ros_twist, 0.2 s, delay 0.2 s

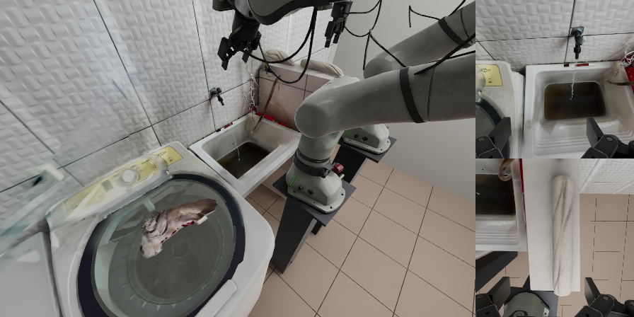R 300 -317 449, 0 0 -100, 8 -100 0, 88. L 346 273 489, 48 -3 -88, -2 -100 2, 88. Camera -183 706 700, 55 -45 -70, -66 -75 -4

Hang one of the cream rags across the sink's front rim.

right_twist: {linear: {x: 0.002, y: 0.001, z: -0.141}, angular: {x: 0.00, y: 0.00, z: 0.00}}
right_gripper: {position: 0.088}
left_twist: {linear: {x: 0.000, y: 0.000, z: 0.000}, angular: {x: 0.00, y: 0.00, z: 0.00}}
left_gripper: {position: 0.088}
